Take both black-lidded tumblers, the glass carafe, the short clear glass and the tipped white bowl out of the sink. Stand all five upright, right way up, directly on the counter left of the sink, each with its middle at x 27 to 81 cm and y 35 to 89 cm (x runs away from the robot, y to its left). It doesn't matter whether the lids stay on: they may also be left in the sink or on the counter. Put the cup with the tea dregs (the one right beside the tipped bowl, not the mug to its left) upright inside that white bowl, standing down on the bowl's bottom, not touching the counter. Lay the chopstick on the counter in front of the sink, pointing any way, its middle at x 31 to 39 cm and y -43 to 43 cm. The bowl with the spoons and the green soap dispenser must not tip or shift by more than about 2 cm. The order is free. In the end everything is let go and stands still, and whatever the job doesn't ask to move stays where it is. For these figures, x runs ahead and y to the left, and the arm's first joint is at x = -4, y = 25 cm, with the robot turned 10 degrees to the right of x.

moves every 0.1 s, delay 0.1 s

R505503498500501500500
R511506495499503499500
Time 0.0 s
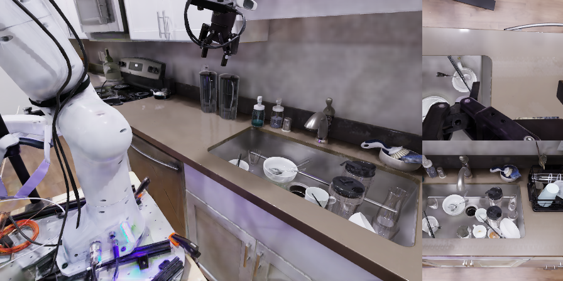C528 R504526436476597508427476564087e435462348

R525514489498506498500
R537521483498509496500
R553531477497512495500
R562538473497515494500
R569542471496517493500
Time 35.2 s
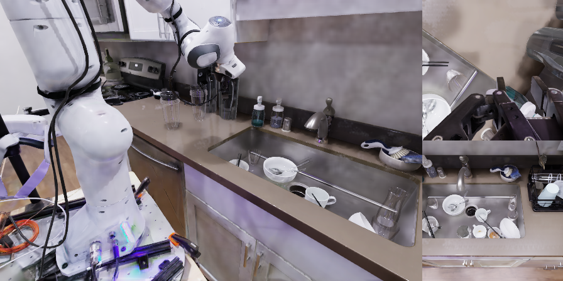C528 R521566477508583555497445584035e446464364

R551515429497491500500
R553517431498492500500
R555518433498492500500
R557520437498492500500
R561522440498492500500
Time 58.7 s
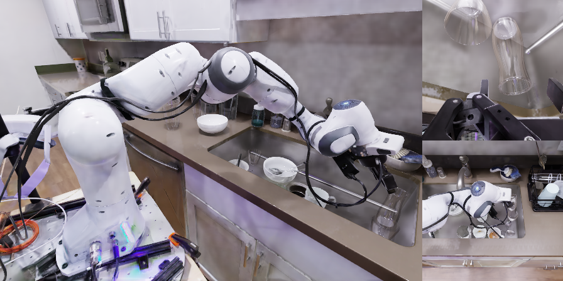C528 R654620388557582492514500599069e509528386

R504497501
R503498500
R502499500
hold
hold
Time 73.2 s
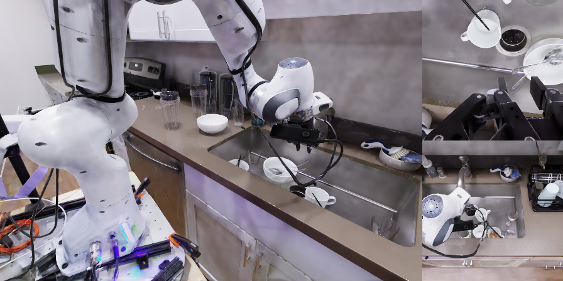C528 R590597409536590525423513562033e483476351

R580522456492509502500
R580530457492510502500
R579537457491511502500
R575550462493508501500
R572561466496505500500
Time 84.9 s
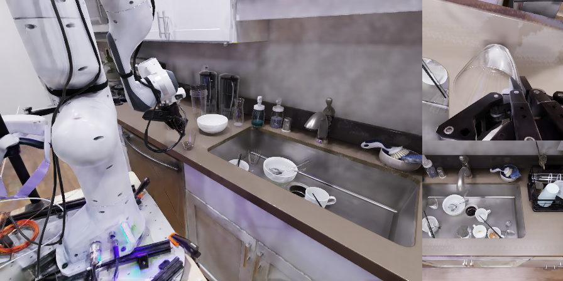C528 R469606462528594519416515553005e441465370

R497498514
R497498514
R497498513
R498498511
R499498509
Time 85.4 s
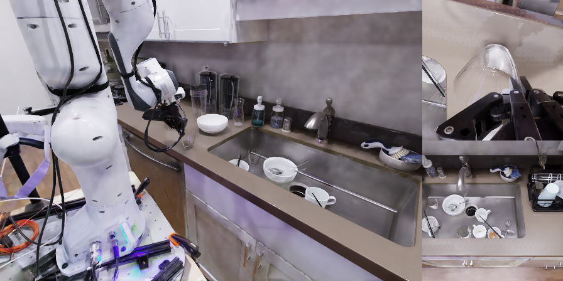C528 R469606463529594519416515553005e442465371

R500498506
R501498504
R501498501
R501498500
R501498499
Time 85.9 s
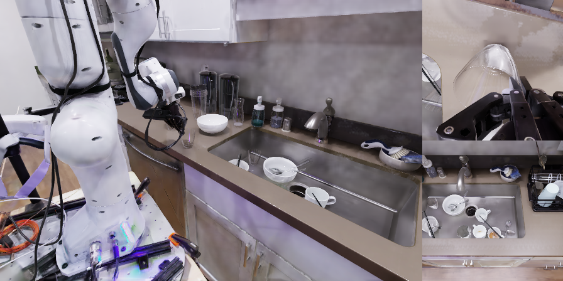C528 R468606466528594519416514552005e445465372

R501498499
R501498499
R501498499
R501498499
R501498499
R501498499
R501498499
R501498499
R501498499
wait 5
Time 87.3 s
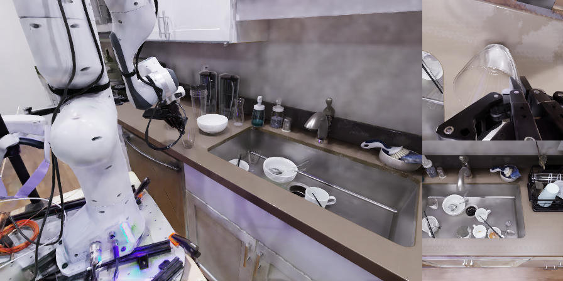C528 R469605465529594519416515552005e444465371

hold
hold
R499500501500500500524
R499500501500500500524
R499500501500500500523
R499501500500500500513
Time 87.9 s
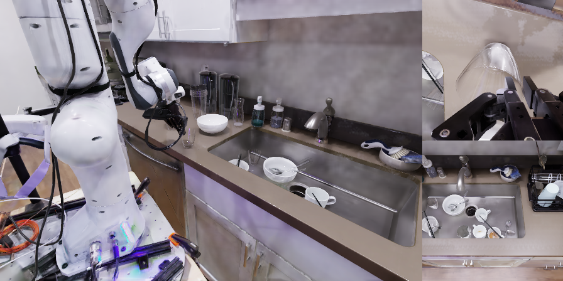C528 R469605465529594519416515552021e443465371

hold
hold
hold
hold
hold
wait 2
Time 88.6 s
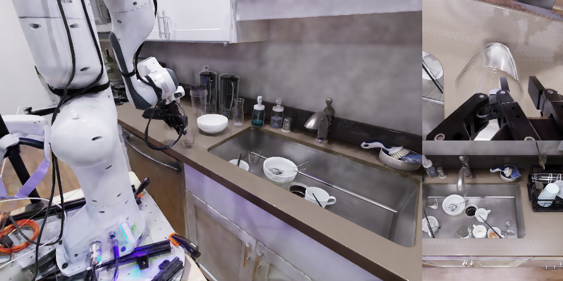C528 R468605465529594519416515552029e443465371

hold
R498494499
R496488497
R493472494
R491458491
R501452487501496497500
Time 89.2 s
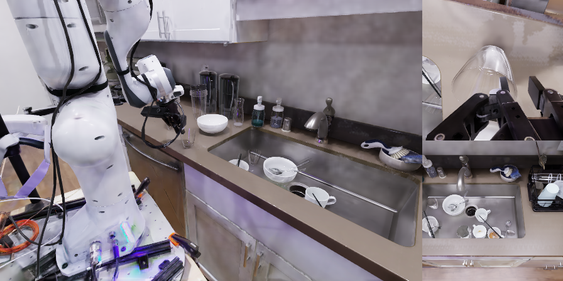C528 R466603465526595518417513554029e439465369

R511451483502494496500
R532463478501489498500
R548477475501484500500
R565490472500480503500
R575498472500477505500
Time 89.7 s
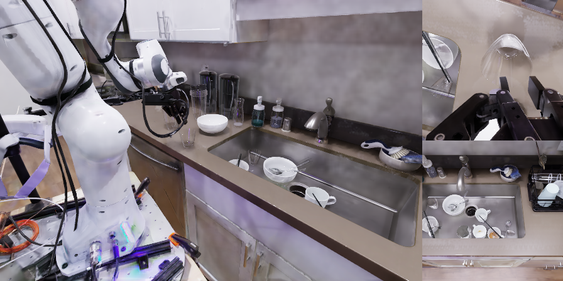C528 R473590459525595520412514545029e427463356

R580501474501474506500
R582503477501473505500
R582505480502472505500
R584505483501472505500
R585505481500472505500
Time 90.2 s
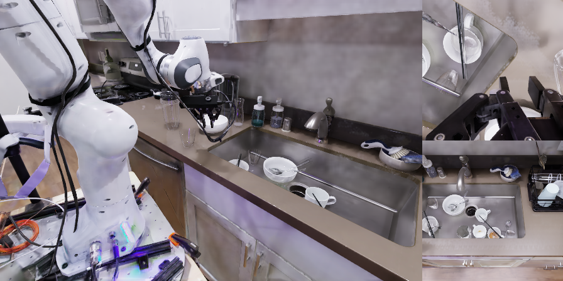C528 R503589447512596525402508516029e439462353

R587505480500472505500
R588507477499475504516
R588509475498478503516
R587512469496487502514
R587515465494495501500
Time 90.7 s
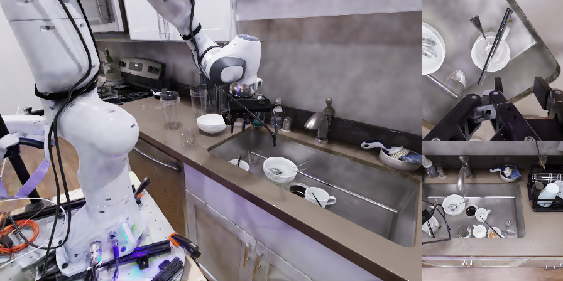C528 R532590435498597524401501487043e452464360

R585517459493500500500
R583518455492502499500
R582518451492503499500
R582518448491504498500
R582518447491504498500
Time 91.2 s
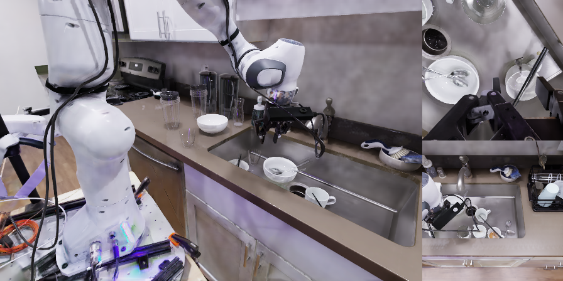C528 R559594419498599516400499490046e466470370

R582519446490503498500
R581521446490503499500
R581524447490503499500
R575533452491503499500
R570541458493502499500
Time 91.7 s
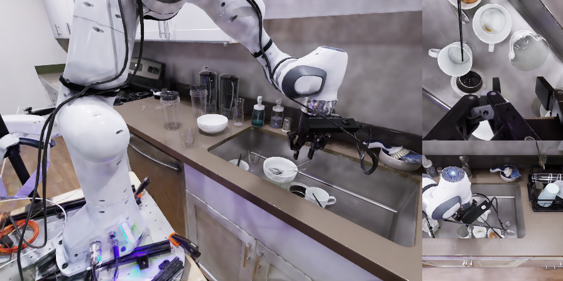C528 R585600399500600505400500499046e481480376

R559554468495500499500
R550564476497498500500
R540564486
R535559492
R530545495502498498500
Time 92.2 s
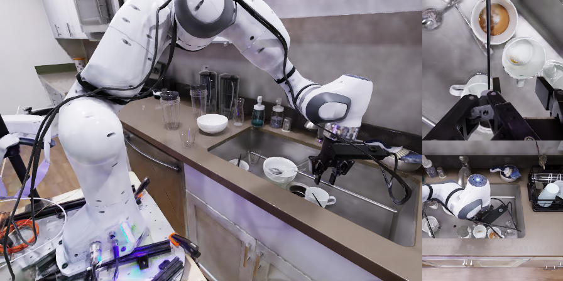C528 R600619388498600498400498501046e496495380

R527532497503498497500
R522518498503498496500
R519508499503498496500
R515503499503498496500
R513502500503498496500
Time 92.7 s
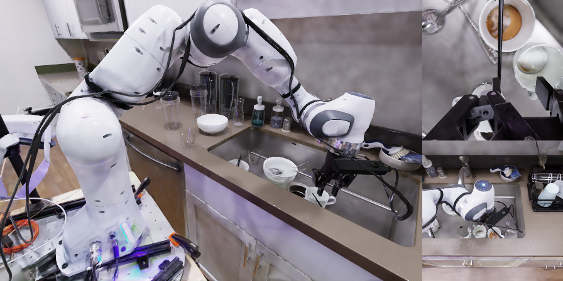C528 R604628387497600497400497500046e502504381

R512503499503499497500
R511504498503499497500
R509504498502499498500
R507503498
R504502500
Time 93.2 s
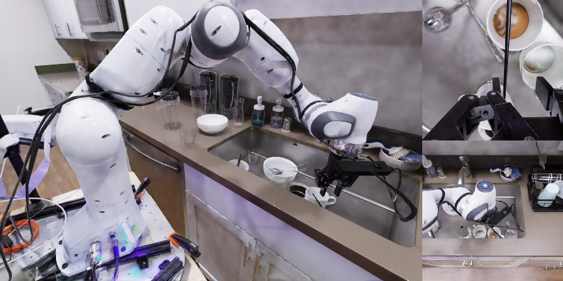C528 R606629386500600499400500500046e503505380

R502501501
hold
hold
hold
hold
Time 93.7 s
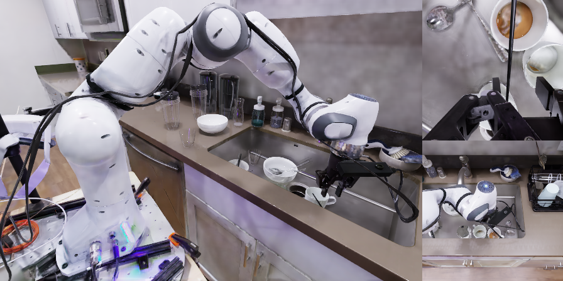C528 R607629387500600500400500499046e503506380

hold
R499506500500501500474
R499512500500501500474
R499524500500502500477
R500533500500502500487
R500537499500503500500
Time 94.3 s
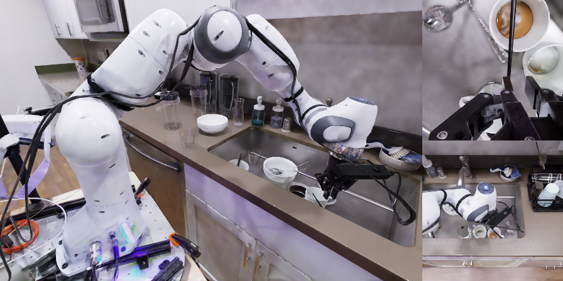C528 R607633387500600500400500500020e504507380

R502536499500503500500
R503529500
R504523501
R504518501
R504517501
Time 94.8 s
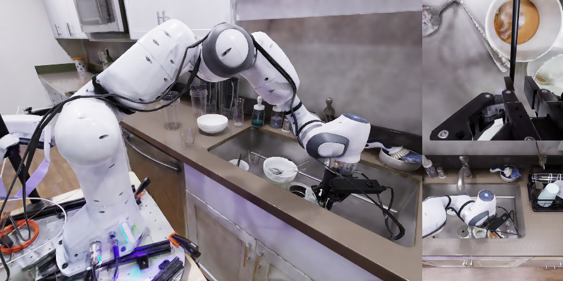C528 R606645386499600500400499501019e507514381

R503515501
R503515501
R503510501
R503506501
R502502501
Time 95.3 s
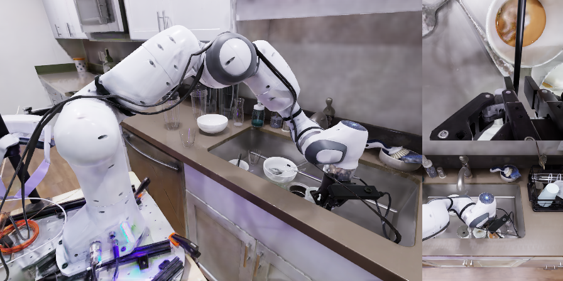C528 R607650386500600500400500501019e509518381

R502500501
R501500501500502500480
R500500501500501500480
R500501500500501500483
R499501500500500500493
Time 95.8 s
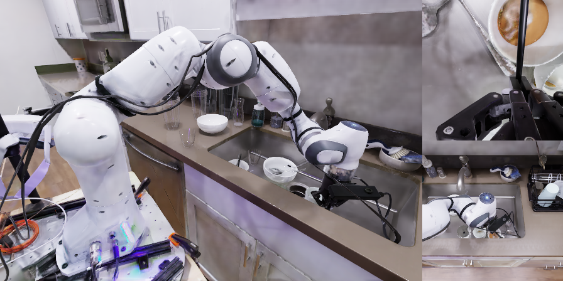C528 R607650387500600500400500502006e509518380

R499501499500500500494
R499501499500500500494
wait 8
R499494500
R499487500
R498470500
R498453501
R495430501
R489414499
R478410494498500503494
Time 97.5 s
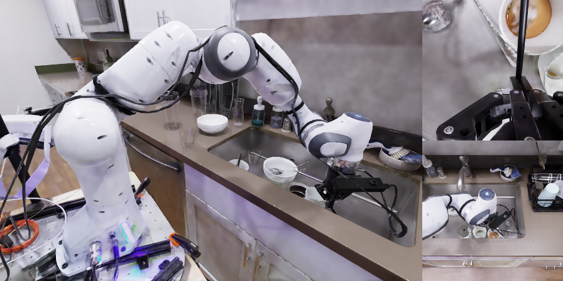C528 R611640388503600502400503503005e507513379

R468412490498500504494
R455429483499489504494
R445444476499479505494
R434460468500470505494
R426469463500465505494
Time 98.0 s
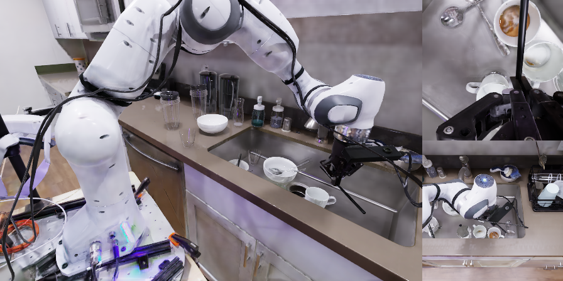C528 R606614385503600501400503492005e498495375

R424477460501463504494
R426481461502462503494
R430490464503462502494
R434497467503463501494
R444503473503468501494
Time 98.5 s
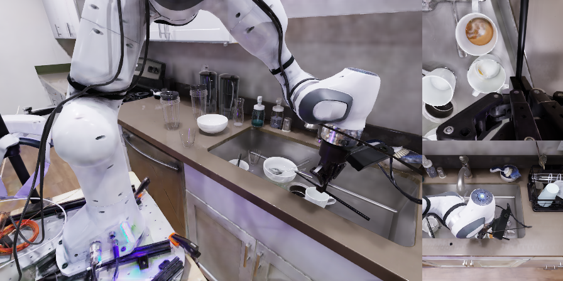C528 R585610370498600502413499450005e487481367

R453505478502472500494
R464508484501481500494
R471510487501488500494
R479510492501493500494
R485509495501496500494
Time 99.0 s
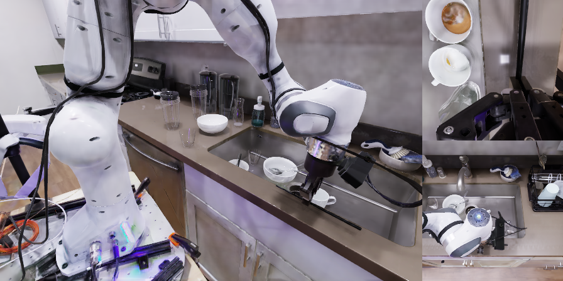C528 R573615363496600503429499430005e482477362

R489508498
R492508499
R494506500
R495504499
R496502499
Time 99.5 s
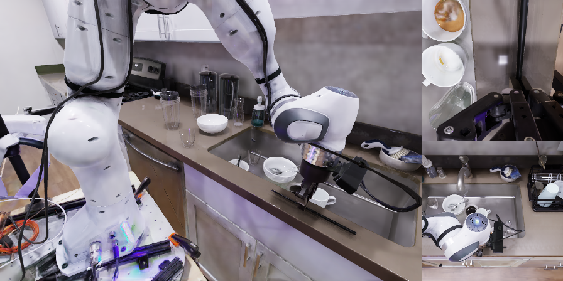C528 R571618362496600503430499429005e483477362

R496500499
R496500500
R496500500
R496499500
R497499499
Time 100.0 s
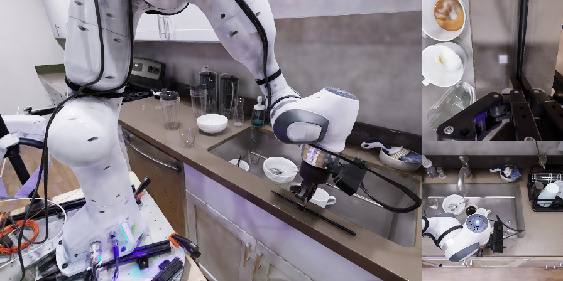C528 R570619362496600503431500428005e483477362

R497499499
R497499499500499500520
R497499499500500500520
R497499499500500500519
R497499499500500500509
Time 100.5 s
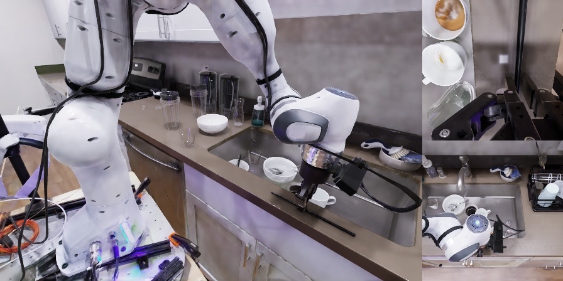C528 R570619362496600504431500428020e483477362

R497499500
R498499500
hold
hold
hold
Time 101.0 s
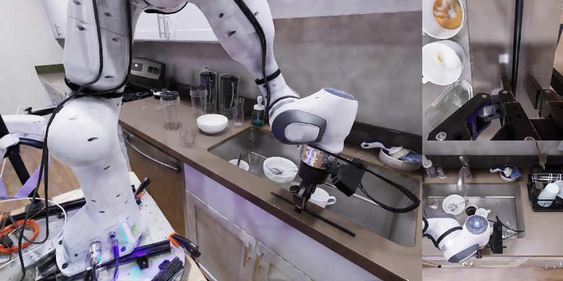C528 R569619362496600504431500428025e482477362

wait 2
R502492500
R502484500
R504470500
R505458500
R514461503497500503510
R524467508495501504511
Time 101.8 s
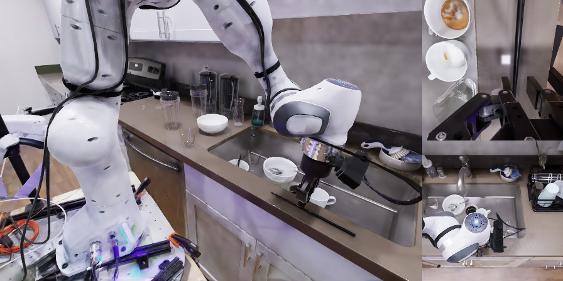C528 R571612362498600505432502427026e480475361

R544482517492501506508
R561496523490501507500
R577509527488501508500
R587520529486501509500
R584536527486501509500
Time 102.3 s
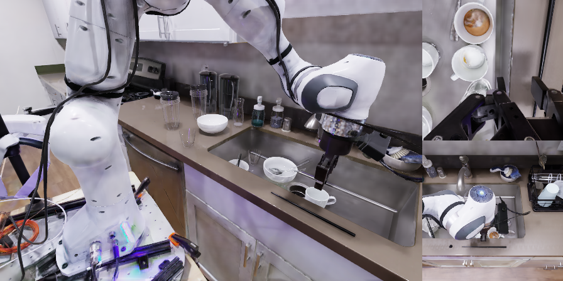C528 R586602369494600499433495426035e485480364

R577548524487501508500
R561565517490501506500
R547575512492501504500
R533573507495502503500
R523566504496502502500
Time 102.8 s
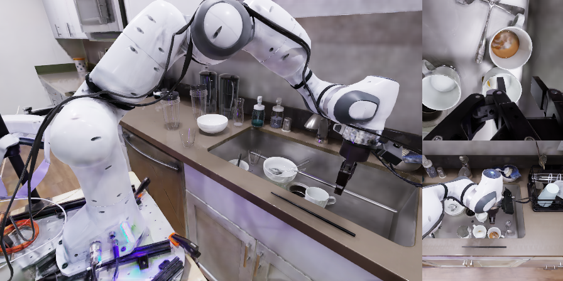C528 R607619378489599489434484426035e505504373

R518549503497502502500
R515535503498502501500
R513520503
R509511503
R506506502
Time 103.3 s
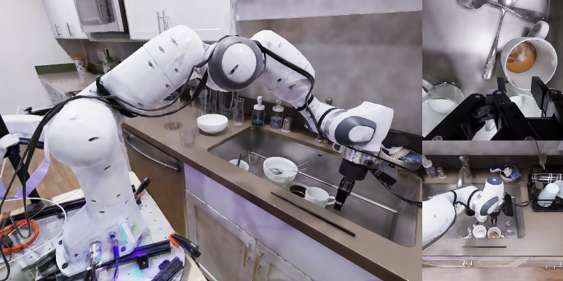C528 R612635379488598487435482426035e511519374

R503505502499503501500
R501505501499503501500
R500506501499503502500
R500506500
R501504500
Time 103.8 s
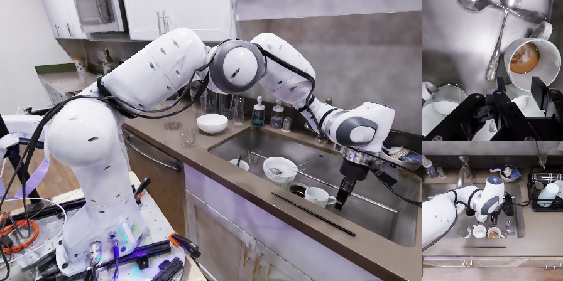C528 R612635379487598487433482428035e512520374

R501502499
R501500500
hold
hold
hold
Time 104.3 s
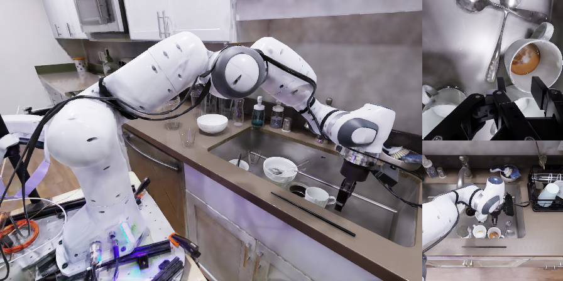C528 R613636379487598486433481429035e513523373

hold
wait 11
R498506499
R497511498
R497521497
R498530496
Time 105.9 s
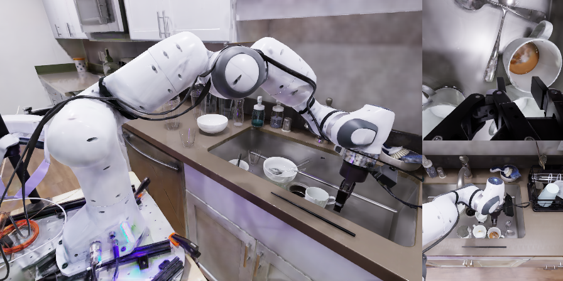C528 R612637379485598486433480429035e513523373

R500532496
R503532496500500497500
R504529496501500496500
R506526497501500496500
R505524498501500497500
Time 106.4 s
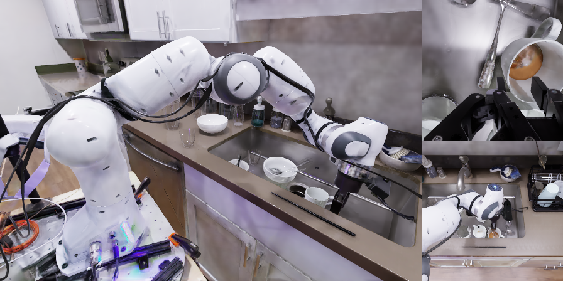C528 R609647377484598486433479429035e514526373

R506523498501500497500
R506522498501500497500
R507521498501500497500
R508516499501500497500
R509511500501499497500
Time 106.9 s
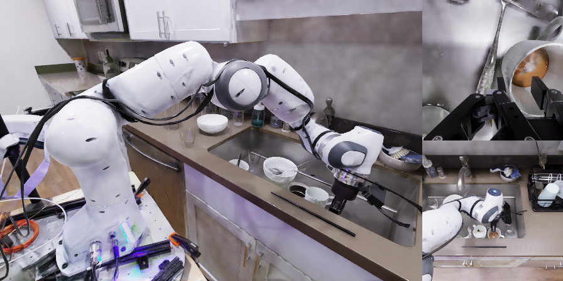C528 R607653376484598486433479429035e514529373

R510507501501499497500
R511504501501499496500
R511504501501499496464
R510504501501499497464
R508504500500500498467
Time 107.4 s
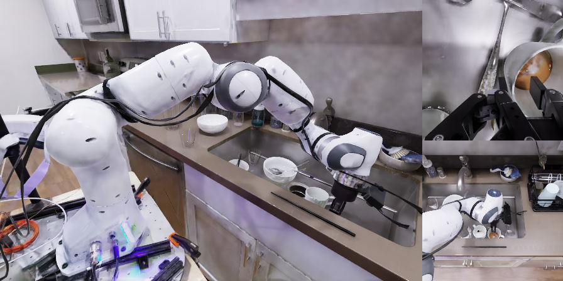C528 R608655376486598486433480429027e515530373

R506504500500500499478
R504504499500500499488
R501503498500500500494
R501503499500500500494
R501503499500500500494
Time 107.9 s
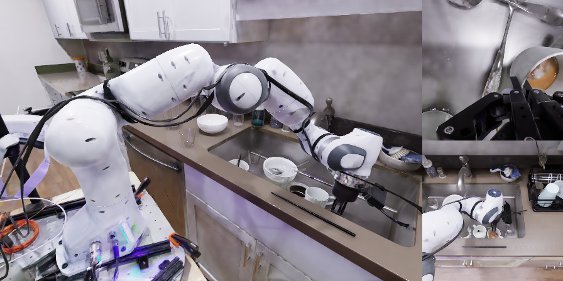C528 R610655377487598486433481428005e515530373

R501503499
R501503499
R501503499
R501503499
R501503499
R501503499
R501503499
R501503499
R501503499
R501503499
R501503499
R501503499
R501496499
R502488499
R503470500
R504452501
R503427503
R500407504
R488400510500504503494
R477401516500509503494
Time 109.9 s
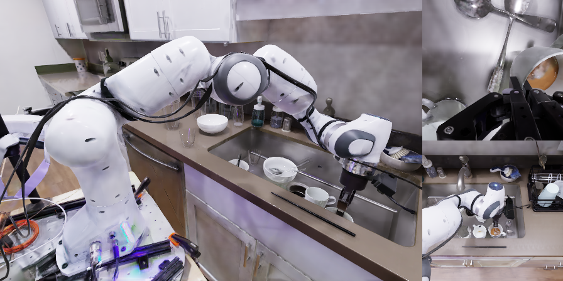C528 R615640378490599487432484428005e513524372

R459414526500519504494
R445427535501528504494
R434438542501534505494
R428443546502537505494
R424447548503539504494
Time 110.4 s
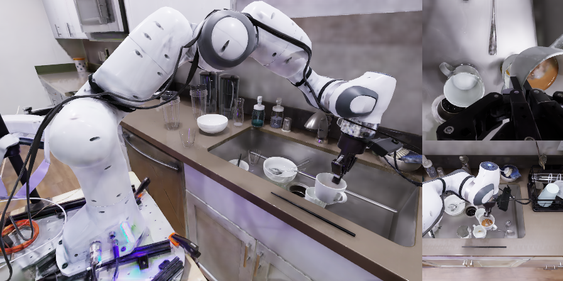C528 R607614390487599492416485448005e505505374

R422448549503539504494
R422453548503540503494
R424457547502540503494
R426464548502540502494
R427469548502540501494
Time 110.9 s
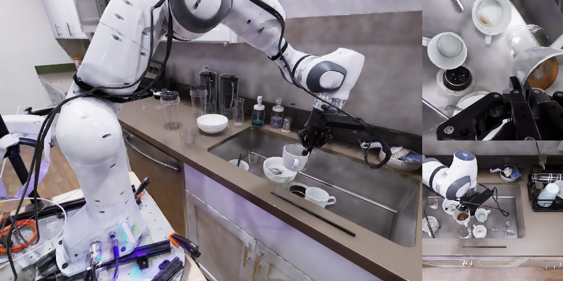C528 R586600410483599502402483492005e491489378

R427474550502540500494
R427476551502540500494
R427477551502540500494
R428476551502540501494
R428476551502540501494
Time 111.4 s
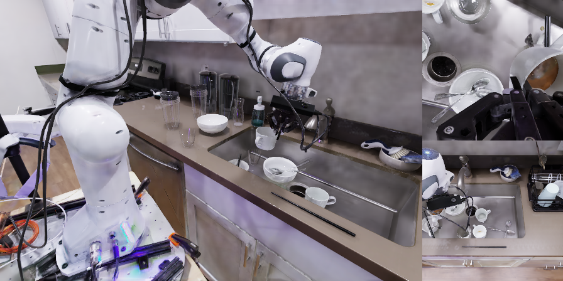C528 R565594433487599509409484539005e476478379

R429476551502540501494
R430478551503540501494
R431479551503540501494
R433481551502538501494
R434483551502535500494
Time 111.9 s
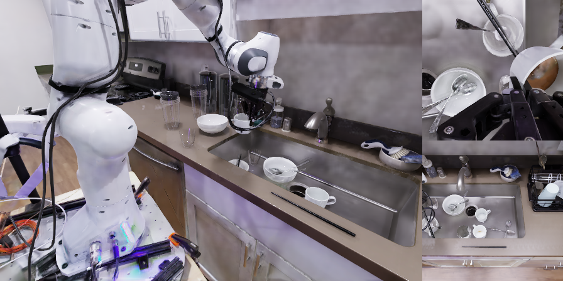C528 R543589456493599515438484577005e464472379

R435486552501531500494
R436489554501527500494
R440492553501524500494
R444494552501523500494
R455496544500520500494
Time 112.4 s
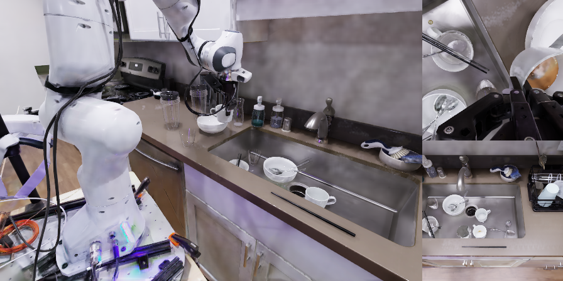C528 R519587479499598517468483593005e457471381

R464497539500517500494
R477497529500513500494
R486497522500510500494
R495496512500507500494
R499496506500505500494
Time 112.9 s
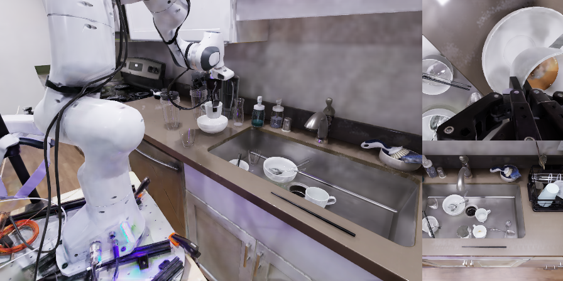C528 R506587492502598517484483597005e454472386

R500495502500503500494
R500494500
R499494500
R499494499
R499495499
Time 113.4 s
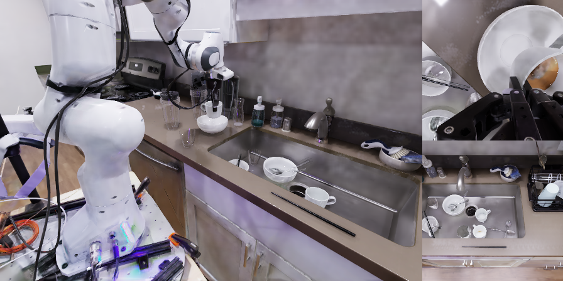C528 R507587494502598518486483598005e454473387

R498496498
R498497497
R498497497
R499497497
R499497496
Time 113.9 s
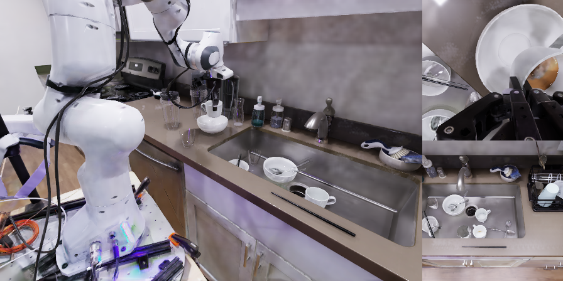C528 R507586494502598518487483598005e454473387

R499498496
R498499497
R498500497
R498501498
R499501498
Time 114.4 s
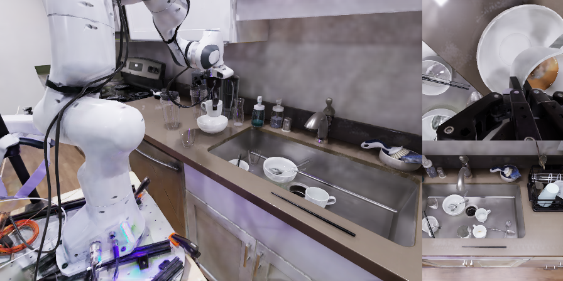C528 R507585494502598517487483598005e454472387

R499501499
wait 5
R497506502
R494513504
R494527505
R496540506
R500546508
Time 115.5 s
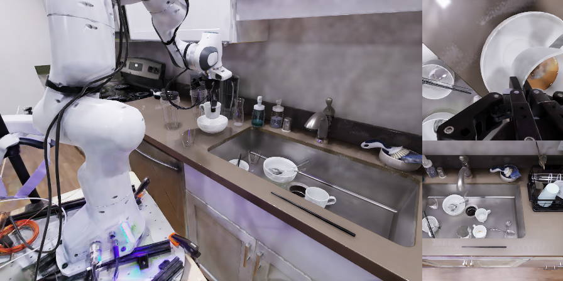C528 R504589492501599516487484598005e454473387

R502549509
R503541510
R503532511
R502523511503501500494
R502518511503501500494
